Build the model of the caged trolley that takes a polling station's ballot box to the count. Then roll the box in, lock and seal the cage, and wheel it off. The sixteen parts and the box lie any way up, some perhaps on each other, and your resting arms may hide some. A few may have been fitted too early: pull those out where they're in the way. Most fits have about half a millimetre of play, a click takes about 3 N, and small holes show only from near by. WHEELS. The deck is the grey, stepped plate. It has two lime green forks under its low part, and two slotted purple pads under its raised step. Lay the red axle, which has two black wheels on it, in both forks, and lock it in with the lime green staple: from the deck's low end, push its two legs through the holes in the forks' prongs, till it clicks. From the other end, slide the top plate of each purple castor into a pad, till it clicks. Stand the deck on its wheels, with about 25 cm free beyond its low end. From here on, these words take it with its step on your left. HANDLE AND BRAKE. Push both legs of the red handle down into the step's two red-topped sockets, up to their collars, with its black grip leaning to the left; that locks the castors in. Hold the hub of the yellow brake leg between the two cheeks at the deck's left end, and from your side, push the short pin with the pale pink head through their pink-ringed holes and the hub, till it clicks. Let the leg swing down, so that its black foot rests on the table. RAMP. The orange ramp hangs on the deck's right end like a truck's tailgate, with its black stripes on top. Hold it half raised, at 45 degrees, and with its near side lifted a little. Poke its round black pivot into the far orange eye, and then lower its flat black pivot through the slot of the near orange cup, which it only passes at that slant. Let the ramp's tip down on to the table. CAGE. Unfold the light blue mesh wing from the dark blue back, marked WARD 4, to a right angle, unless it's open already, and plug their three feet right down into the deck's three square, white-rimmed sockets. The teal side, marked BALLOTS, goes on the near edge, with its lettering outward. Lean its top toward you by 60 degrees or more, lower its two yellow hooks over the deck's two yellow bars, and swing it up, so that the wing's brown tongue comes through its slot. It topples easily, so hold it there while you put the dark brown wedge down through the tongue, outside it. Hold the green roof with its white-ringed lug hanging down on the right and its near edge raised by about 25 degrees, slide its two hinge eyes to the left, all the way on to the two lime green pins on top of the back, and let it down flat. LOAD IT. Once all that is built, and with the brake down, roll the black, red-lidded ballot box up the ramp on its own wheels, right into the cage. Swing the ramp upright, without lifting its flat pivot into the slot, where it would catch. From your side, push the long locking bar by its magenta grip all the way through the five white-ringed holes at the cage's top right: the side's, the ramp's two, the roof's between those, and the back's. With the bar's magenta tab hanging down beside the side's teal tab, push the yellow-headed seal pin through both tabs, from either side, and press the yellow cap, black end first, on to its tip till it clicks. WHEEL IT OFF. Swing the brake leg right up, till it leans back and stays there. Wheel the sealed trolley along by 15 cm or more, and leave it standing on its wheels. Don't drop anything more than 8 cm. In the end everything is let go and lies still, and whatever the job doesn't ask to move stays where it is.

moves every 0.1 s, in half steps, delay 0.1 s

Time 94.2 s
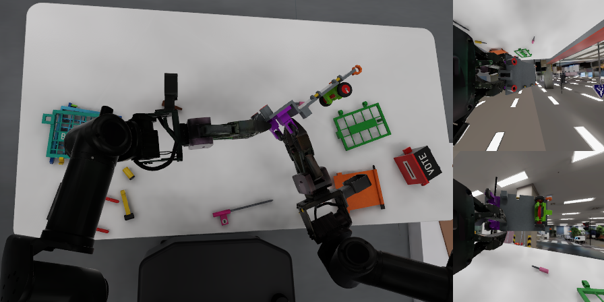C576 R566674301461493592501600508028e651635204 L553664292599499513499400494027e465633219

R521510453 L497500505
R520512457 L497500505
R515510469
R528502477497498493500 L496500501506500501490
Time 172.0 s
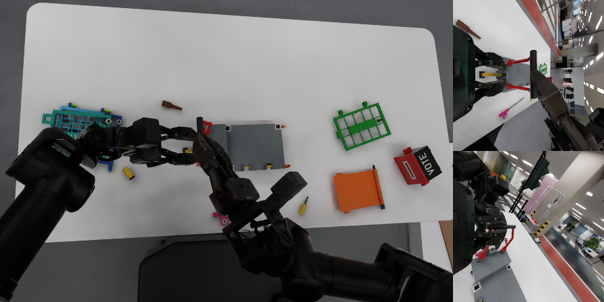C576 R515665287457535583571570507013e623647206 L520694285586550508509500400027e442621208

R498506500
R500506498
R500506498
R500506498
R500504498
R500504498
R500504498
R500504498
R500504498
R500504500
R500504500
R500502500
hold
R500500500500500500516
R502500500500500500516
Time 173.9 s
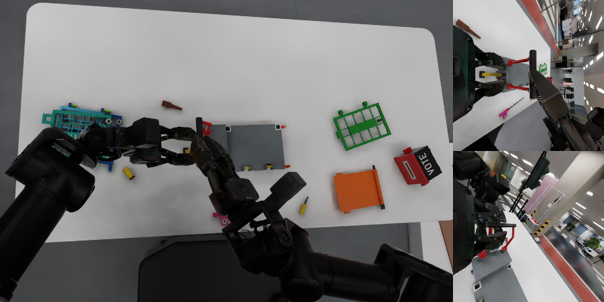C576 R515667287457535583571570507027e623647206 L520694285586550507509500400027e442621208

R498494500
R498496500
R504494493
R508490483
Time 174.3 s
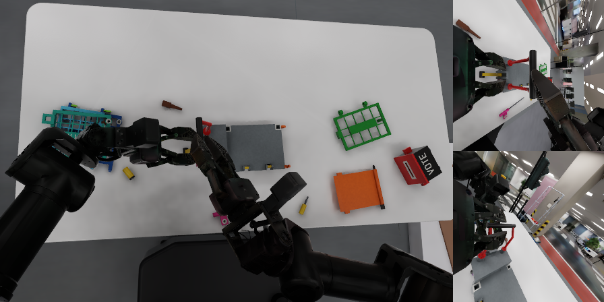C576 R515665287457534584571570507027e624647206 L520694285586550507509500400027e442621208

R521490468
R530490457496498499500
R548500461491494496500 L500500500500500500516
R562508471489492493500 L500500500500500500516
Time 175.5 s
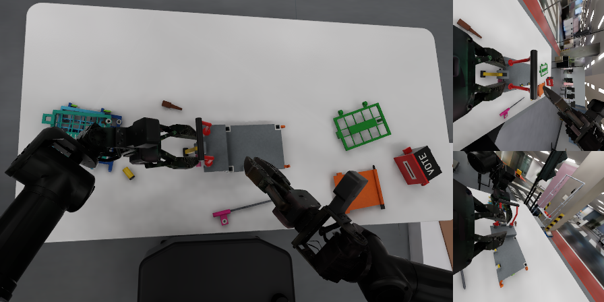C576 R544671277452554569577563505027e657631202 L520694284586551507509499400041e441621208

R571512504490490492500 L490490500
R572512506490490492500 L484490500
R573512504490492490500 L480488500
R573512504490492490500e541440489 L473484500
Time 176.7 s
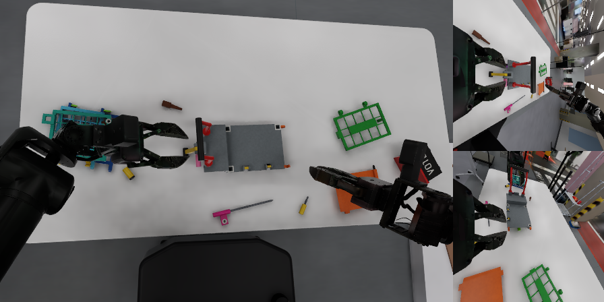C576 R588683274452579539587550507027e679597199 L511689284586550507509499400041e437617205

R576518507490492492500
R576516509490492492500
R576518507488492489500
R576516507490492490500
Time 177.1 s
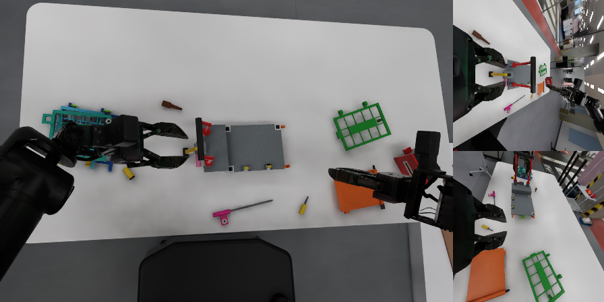C576 R601687274454584529589546509027e680594200 L511689284586550507509499400041e437617205

R572514508490492492500
R572516506488492491500
R572516508490492492500
R570516507490492492500
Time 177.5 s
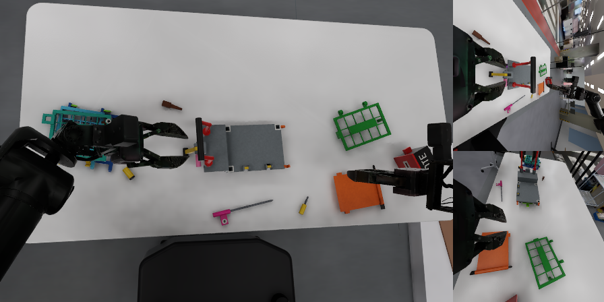C576 R617692273459589517591540511027e679594203 L511689284586550507509499400041e437617205

R570516507488492491500e487524522
R570516507487492493500e484526525
R566516507489494493500
R540508505495496497500
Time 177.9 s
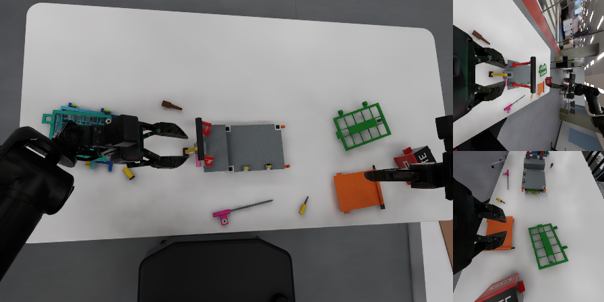C576 R632696272464593506593535514027e677597207 L511689284586550507509499400041e437617205

R529504507495496497500
R537510500493494496500
R538510502493496496500
R531508501495498497500
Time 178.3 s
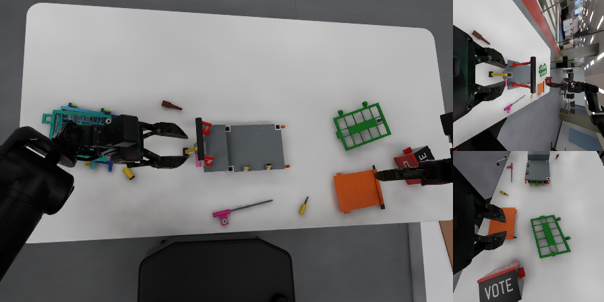C576 R639697273466594500593534516027e675599210 L511689284586550507509499400041e437617205

R522506503495498497500
R514504501
R510502502498498500500
R513504499498496498500
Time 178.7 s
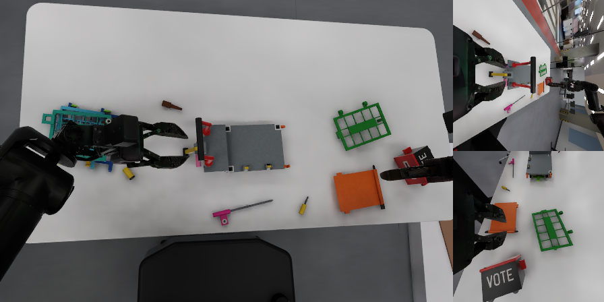C576 R643698273467594498593533516027e674599212 L511689284586550507509499400041e437617205

R512504501
R512504501496498499500
R515504499e497488516
R508502502498498500500e497486514
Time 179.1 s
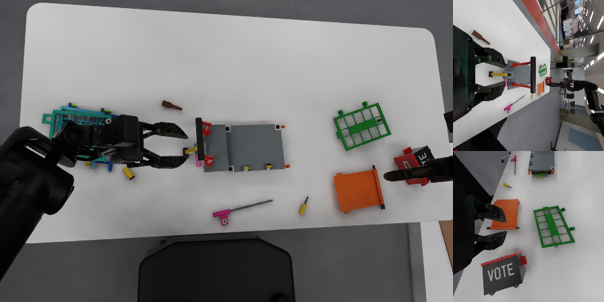C576 R645699273468594495593533517027e673599214 L511689284586550507509499400041e437617205

R510500500
R504500501
hold
hold
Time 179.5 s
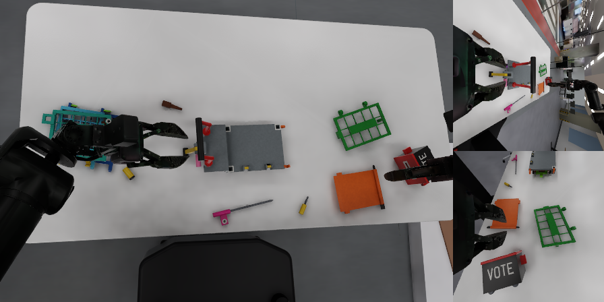C576 R646699272468595495593532518027e673598215 L511689284586550507509499400041e437617205

R500506502
R500512502
R494522501
R488528497498500500500
R491524494
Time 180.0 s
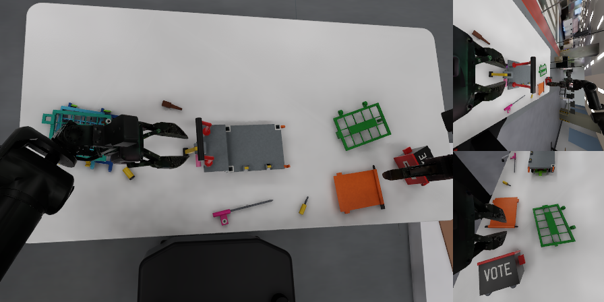C576 R646702273469595495593532518027e672598215 L511689284586550507509499400041e437617205

R493520494
R495520497
R493520494
R495518495
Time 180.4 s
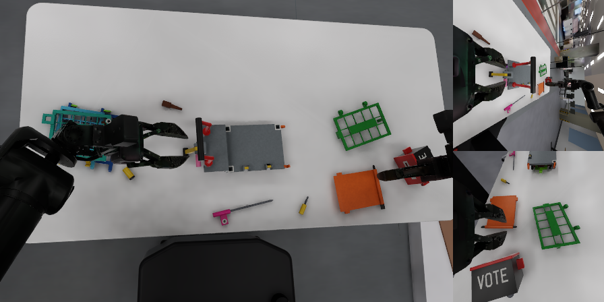C576 R644705273469595495593532517027e671600216 L511689284586550507509499400041e437617205

R497514495
R495514497
R495516497e499498506
R497514495500500498472e499496504
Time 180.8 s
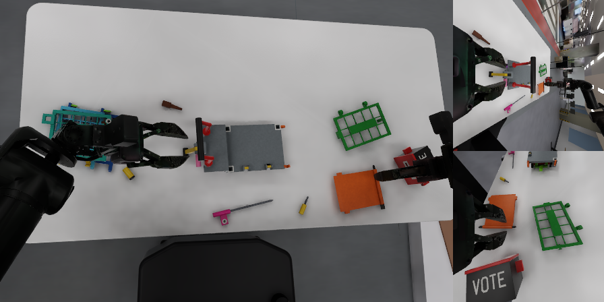C576 R643708273469595495593532517027e671601216 L511689284586550507509499400041e437617205

R502506498500500498472
R504500501500500498481
R502500498498500500490
R500498500498500500490
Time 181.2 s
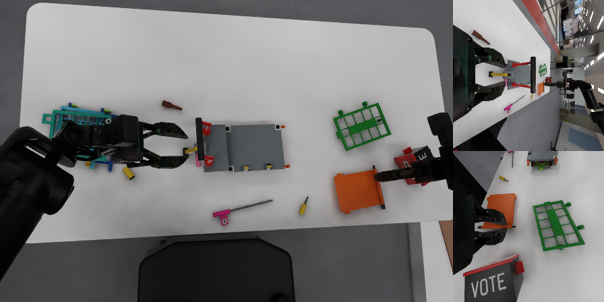C576 R644708272469595495593531517011e671600216 L511689284586550507509499400041e437617205

R500500500500500500490
hold
hold
hold
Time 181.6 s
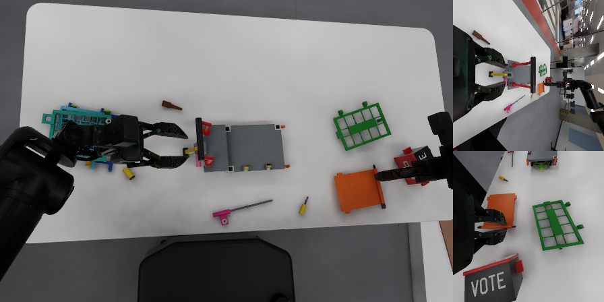C576 R644708273469595495594531517011e671600217 L511689284586550507509499400041e437617205

hold
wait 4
R500488500 L493486492
R498478500 L487472485
R486462509502506502490 L476456478502494500500
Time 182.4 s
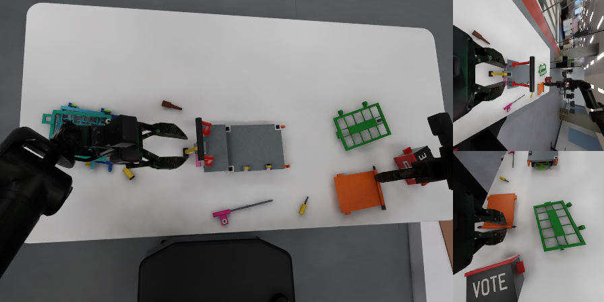C576 R644707271469595494594531517011e672600216 L510686283586550507509499400041e435614202

R469450520503512507490 L474448472502488502500
R455452529504518509490 L480458471499480504500
R446460531504522511490 L491468475499476504500
R451470526502520511490 L497478475499480504500
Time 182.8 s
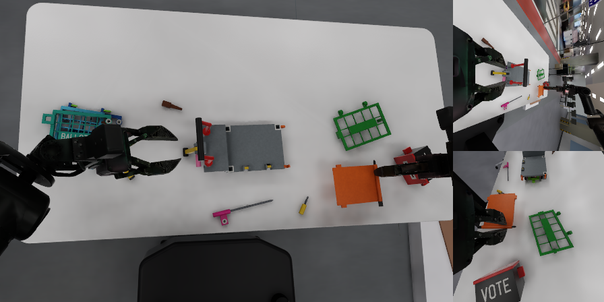C576 R636699275464593499593536507011e673598215 L505678280584552519521500402041e428605195

R452472524502520511490 L497480477499480504500
R445470527504522511490 L498480481498476502500
R445472525504522511490 L498480479498476502500
R443472524502522511490 L502480480498476502500
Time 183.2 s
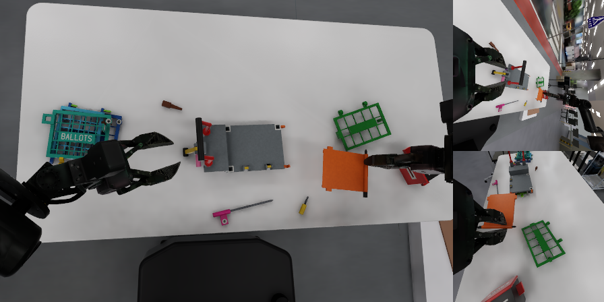C576 R623691281456589508589545492011e674598213 L504672277577554535540501409041e423595187

R441472524502522511490 L502480480496476501500
R441472524503520513490 L504482480496478501500
R444472522503522513490 L504484480494476499493
R441470524502524511490 L509482479493476496493
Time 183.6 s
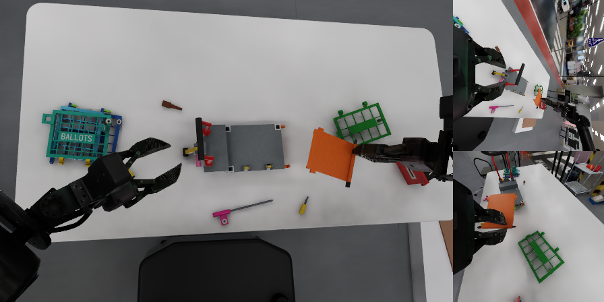C576 R613686286451586516583551480011e675599211 L504668276570555546555500416040e421587182

R440470521502522511490 L509484479492478498494
R438470523503520513490 L512484482493478496500
R439470523503522513490 L516482485491476494500
R440470521502522511490 L516484483490478492500
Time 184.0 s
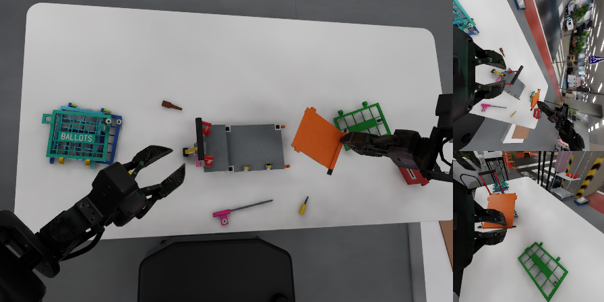C576 R600679293447580528573559466011e675599209 L505663274561555557571493430034e420581179

R438470521502520511490 L520484486490478490500
R433468524503522513490 L521486490490478490500
R434468522503520513490 L523486489490480490500
R434468520503520513490 L526486492490480488500
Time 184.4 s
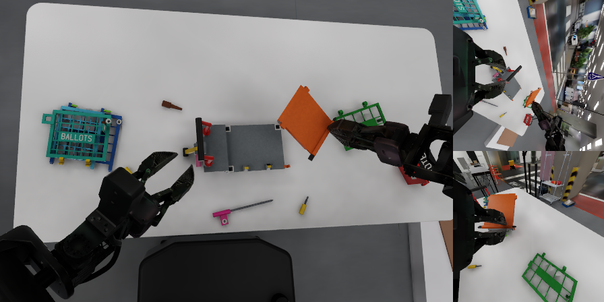C576 R588674298447576538561565455011e674602208 L509660272555555562581484443034e420580178

R433466524503522515490e480542506 L532484495489478483500
R441472518501518513490e480542506 L532488495491482484500
R452478514502514511490 L540492497490482479500
R462480514503512507490 L546494498487478475500
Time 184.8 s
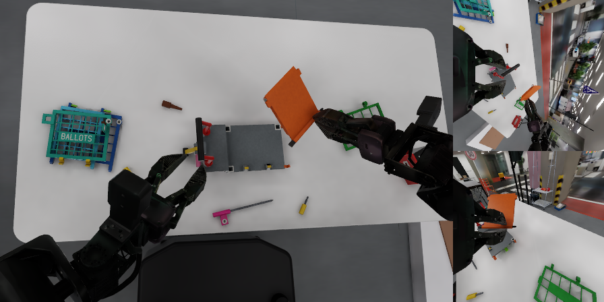C576 R578669302447571546549570448011e672608209 L514656273552553567586471457034e420584180

R474486506501506504490 L555496500490476471500
R485492501 L557498502493476468500
R497496503 L559506501495480466500
R498496502 L554510504498480465500
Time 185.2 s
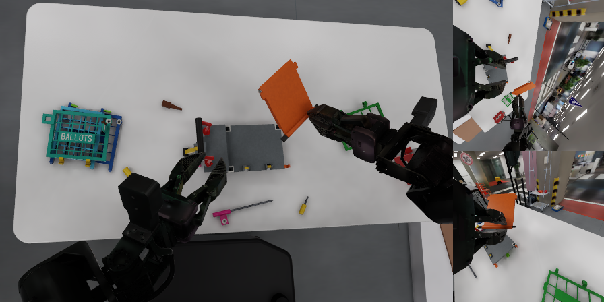C576 R575667303447570548547571447011e670610210 L524654275550544574583451473034e423597183

R498496502 L552516507502480466500
R498498502 L550520507503482466500e543608493
L548522507506482464500e551608483
L541520511510482465500
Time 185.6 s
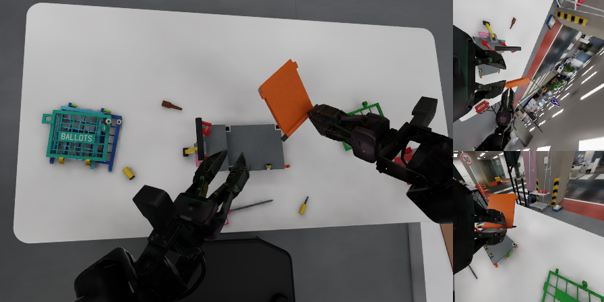C576 R575667303447570548547571447011e670610210 L534654278549527583571433480034e431615184

L539522511511484468500
L537524510513484468500
L535524510517486469500
L535526510519486469500
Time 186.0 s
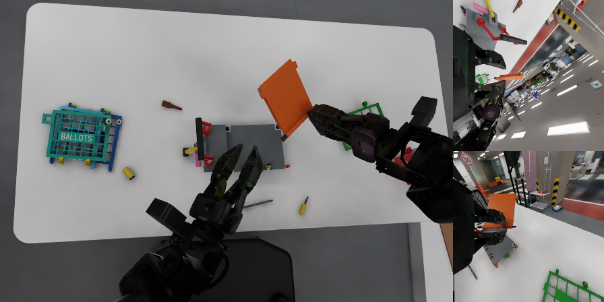C576 R575667303447570548547571447011e670610210 L541656281544505590556420477034e445634181

L530526511521486472500
L532526511520488474500
L531528515513492480500
L529526517507494489500
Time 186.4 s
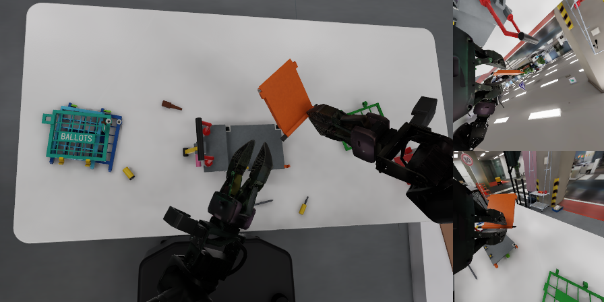C576 R575667303447570548547571447011e670610210 L548659284536485592542415469034e462646179

L521516515506494493500e554522496
L517512514505496495500
L508510508
L507510506
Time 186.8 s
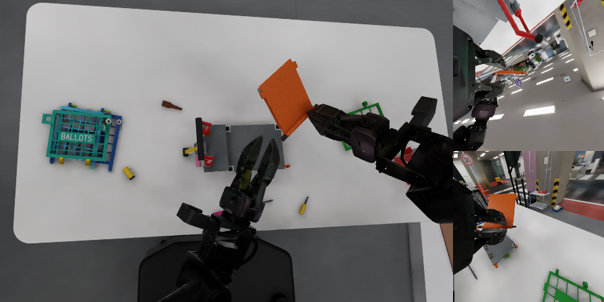C576 R575667303447570548547571447011e670610210 L551661287533480592540414467034e471650179

L511506507
L512506509
L512504509
L512506509500500498500
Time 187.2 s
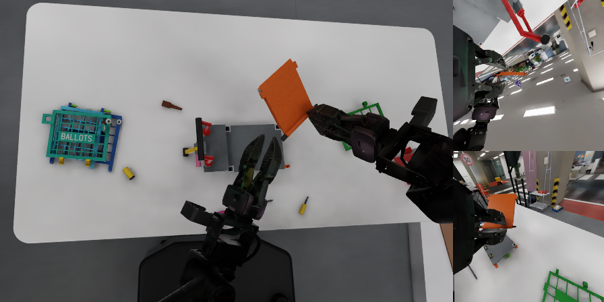C576 R575667303447570548547571447011e670610210 L553663288533481592540414468034e473651180

L509504506
L505502503
hold
hold
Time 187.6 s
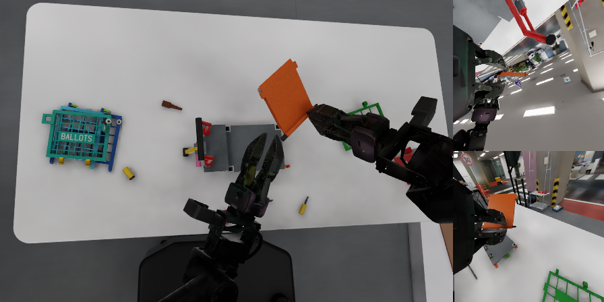C576 R575667303447570548547571447011e670610210 L554664289533480592540414468034e475651181

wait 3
L503500505500500498500
L504500511503502497500
L507498522503504497500
L508498528500504498500
L507496522
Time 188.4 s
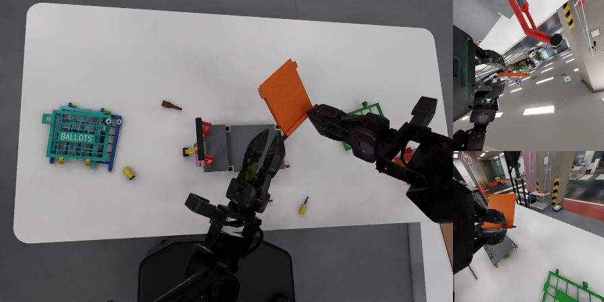C576 R575667303447570548547571447011e670610210 L556664293534479592537413466034e477652183

L506496518
L507496516500500498500
L504494517
L505496515
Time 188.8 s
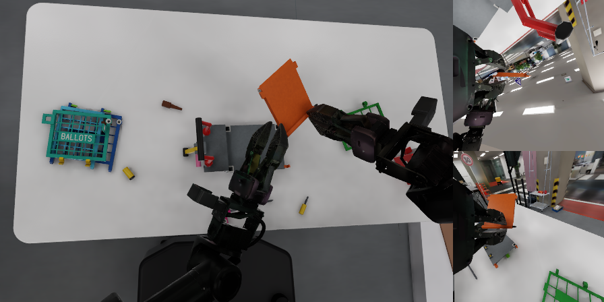C576 R575667303447570548547571447011e670610210 L557663296534478591536413466034e478652185

L504498511
L504498511
L504498511
L502498509
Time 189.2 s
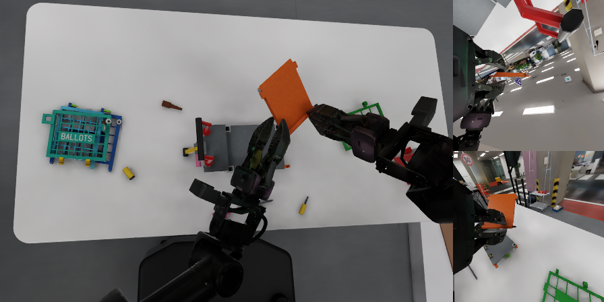C576 R575667303447570548547571447011e670610210 L558662298534478591536413465034e479652187

L501500504500500500466
L500500502500502500466
L500500500500500500475
L500498500502500500488
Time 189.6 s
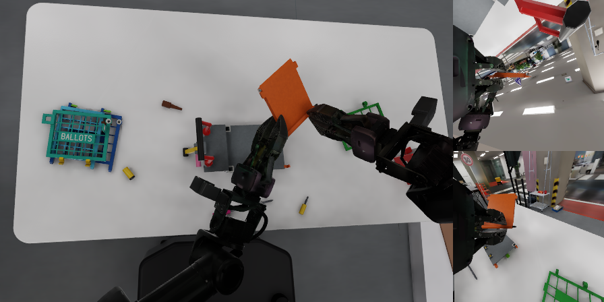C576 R575667303447570548546571447011e670610210 L558662299535478591536413465014e479652187

L500498500500500500488
L500500498500500500487
hold
hold
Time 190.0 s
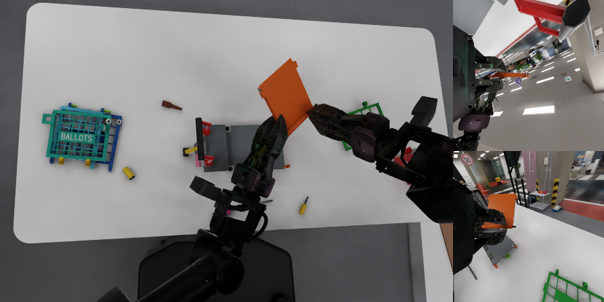C576 R575667303447570548546571448011e670610210 L558662299534478591536413465014e479652187

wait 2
R500500500500500500514
R500500500500500500514
R500500500500500500512
R500500500500500500505
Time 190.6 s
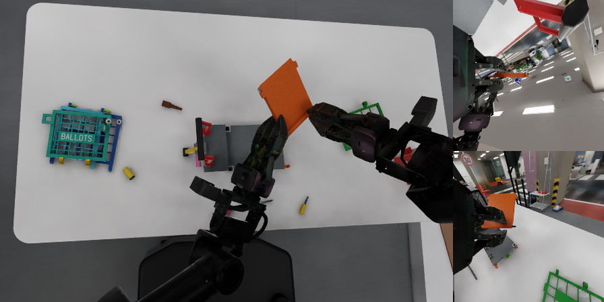C576 R575667303447570548546571448021e670610210 L558662299534477591536414465014e480652187

hold
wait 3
R505494495
R510486490
R522474484
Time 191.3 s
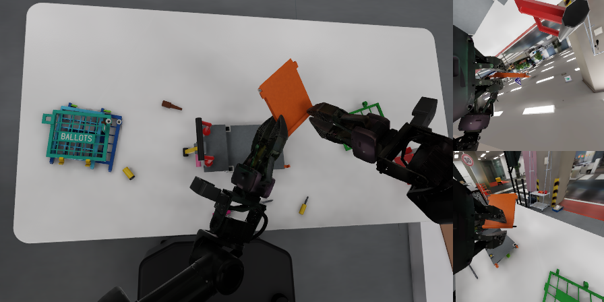C576 R576666302447570547546571447024e671608209 L558662299534478591536414465014e480652187

R527466481
R524470485
R517476487
R510486494502494498500
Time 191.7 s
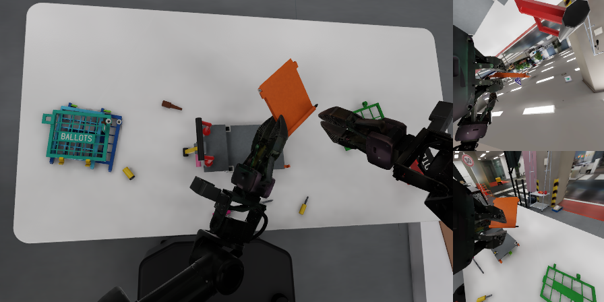C576 R580661298447570547546571447024e675603207 L558662299534478591536413465014e480652187

R506492499505488497500
R509492504508480493500
R513490505510474492500
R517490506510470490500
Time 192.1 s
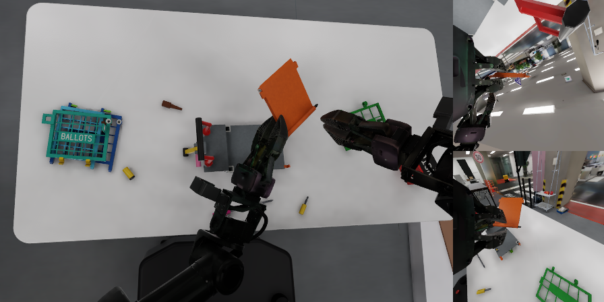C576 R580660296442570542556571458024e675601207 L558662299534478591536413465014e479652187

R519492506511466488500 Le494498509
R517490508511466488500 L501500496503500505490e493496511
R515490507510466490500 L502498492508500512490
R513490507510466490500 L499504485512500521490
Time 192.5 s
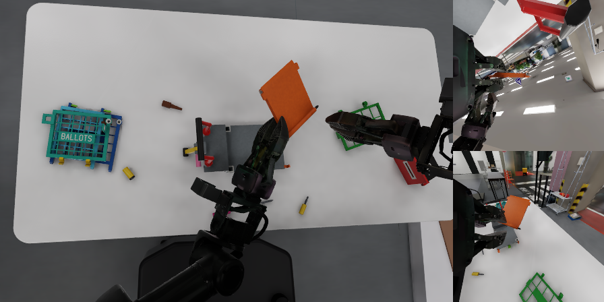C576 R583659296439572533569569476024e674600210 L558662298535477591538415464014e479652188

R513488507510466490500 L500508480514500528490
R511486507510466492500 L501512478517498533490
R510486508510466492500e472508543 L503510476517498535490
R511488507510466490500e470508544 L503512478517498535490
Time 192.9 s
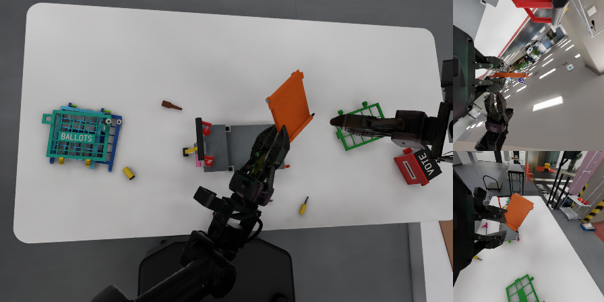C576 R585658295438575521577564499024e670600218 L560664293540475588554429456014e478651189

R510484508512466490500 L502508480519498535490
R510482508512466492500 L506510483519498535490
R508482508512466492500 L505508485519500535490
R509482506510466492500 L507508489517500535490
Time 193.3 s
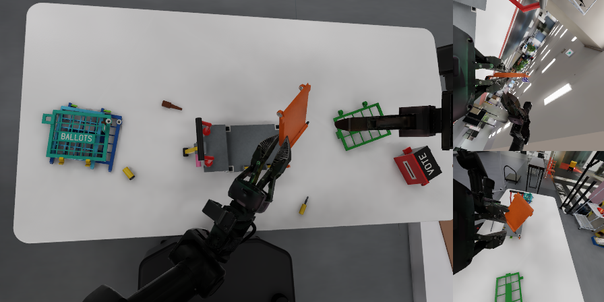C576 R588657295440579510578556527024e663600227 L562666288546475585572454447014e476650190

R509482506510464492500 L508506492517498533490
R507482506512464492500e475470538 L512504494519498533490e491498502
R503478505512466492500e490452526 L511504496519498535490
R510482500511464488500 L504504501517496533490
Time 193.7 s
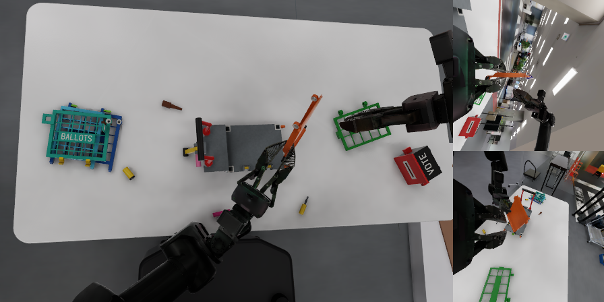C576 R590655295443582500572549550024e658596235 L565668286552476582580481443014e473649191

R513488497511462488500 L511502498517498533490
R505488495510462490500 L514498503519498533490
R510490494511462488500e504438509 L516496503519498533490
R515492495511464486500e503438507 L519496506519498533490
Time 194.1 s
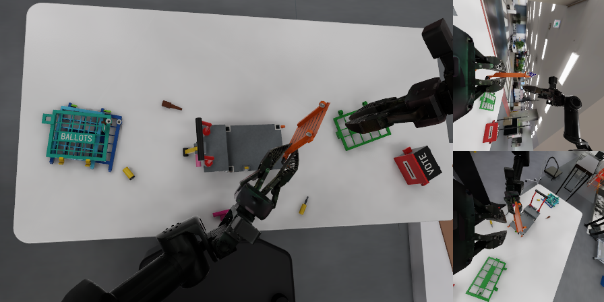C576 R591653295450586492558541570024e658587237 L569670285557480580582509444014e470648193

R521494498509464486500 L521494507519500533490
R517494498509464488500 L523494507519500533490
R513494497509464488500 L523494509520500531490e496496509
R512492494508464490500 L526494510520500531490e500498508
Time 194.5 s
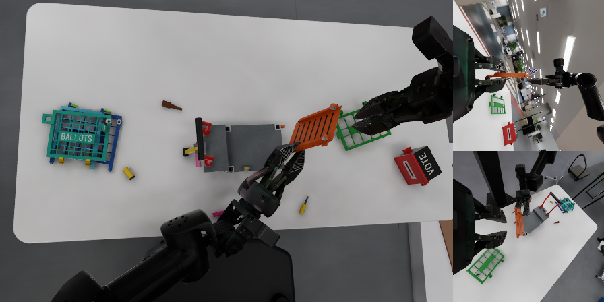C576 R595652295460591487542531586024e658579238 L574670285561484577576537447014e468646195

R511492496508466490500 L526496514517498533490
R509494496508476492500 L531492515517498533490
R507496497505484495500 L535490516520500531490
R504498499502492498500 L537490517520502531490
